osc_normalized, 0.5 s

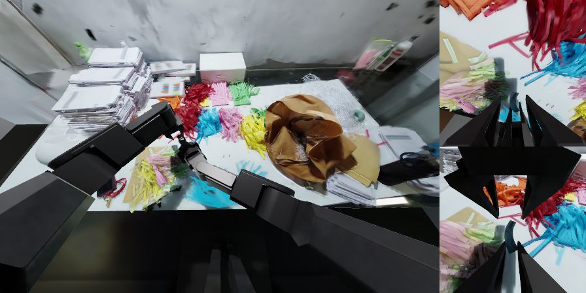R 531 211 93, 71 53 -47, 60 -80 1, 19. L 575 247 118, -6 -6 -100, 56 -83 2, 45. Base. Camera 218 27 641, 49 0 -87, 0 -100 0

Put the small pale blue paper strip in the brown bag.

[-0.116, -0.331, 0.031, -0.004, 0.024, -0.099, 0.69, -0.236, 0.734, 0.010, 0.041, -0.040, -0.047, -0.37, 0.000, 0.000, 0.002]
